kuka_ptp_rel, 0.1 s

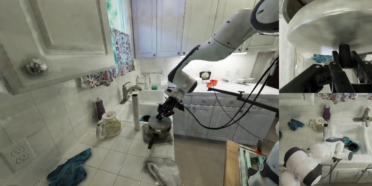R joints -33 12 11 -133 63 120 -134, 513 -14 131, 26 75 -61, -93 36 5, 23. Camera 233 477 530, 62 -69 -36, -76 -65 -6

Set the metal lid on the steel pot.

PTP_REL {A1 0.05, A2 -0.13, A3 0.00, A4 -0.08, A5 0.07, A6 0.16, A7 -0.07}
GRIP(0.3)
